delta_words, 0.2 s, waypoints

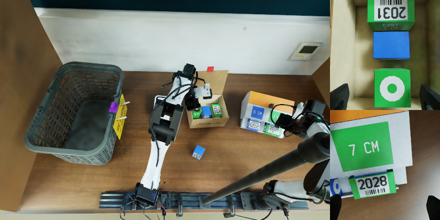R 610 801 433, 21 87 45, 90 0 -43, 89. L 196 825 566, 51 86 7, 8 3 -100, 74. Camera 940, 3 84 54, 100 -4 0

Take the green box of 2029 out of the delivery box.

R right 0 tipaway 0 L right 13 down 29 near 8 tipnear 2 tipleft 1 open 1
